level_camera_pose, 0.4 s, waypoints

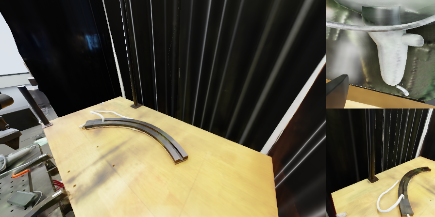R -665 344 321, -1 100 -2, -92 0 38, 69. Camera 421, -1 49 87, 100 2 0
R334586330499600498408500538069

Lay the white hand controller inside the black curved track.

R333600331500600500408500538064
